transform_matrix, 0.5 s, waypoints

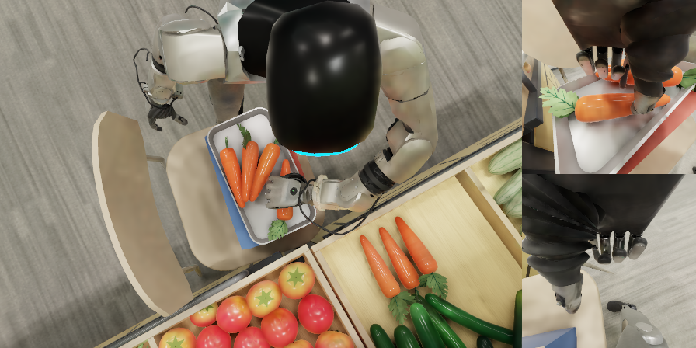R -47 -275 145, 30 55 -78, -1 82 57, 72, tips -17 -65 142, -16 -158 135, 5 -90 98, 16 -93 90, 31 -98 80. L 164 -7 238, -4 8 -100, -13 -99 -7, 42, tips -18 79 138, -17 136 134, -3 95 93, 11 100 86, 25 101 78. Camera 230 -67 1159, -11 1 -99, 10 100 0
right matrix: -0.955 -0.012 0.296 -0.047 0.159 0.823 0.546 -0.275 -0.250 0.568 -0.784 0.145; gripper: 0.072; thumb: -0.017 -0.065 0.142; index: -0.016 -0.158 0.135; middle: 0.005 -0.090 0.098; ring: 0.016 -0.093 0.090; little: 0.031 -0.098 0.080
left matrix: 0.991 -0.129 -0.042 0.164 -0.125 -0.989 0.081 -0.007 -0.052 -0.075 -0.996 0.238; gripper: 0.042; thumb: -0.018 0.079 0.138; index: -0.017 0.136 0.134; middle: -0.003 0.095 0.093; ring: 0.011 0.100 0.086; little: 0.025 0.101 0.078

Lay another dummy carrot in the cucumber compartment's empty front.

right matrix: -0.955 -0.012 0.296 -0.047 0.159 0.823 0.545 -0.275 -0.251 0.568 -0.784 0.146
left matrix: 0.990 -0.137 -0.033 0.165 -0.133 -0.987 0.090 -0.003 -0.045 -0.084 -0.995 0.222; gripper: 0.046; thumb: -0.018 0.080 0.138; index: -0.017 0.135 0.134
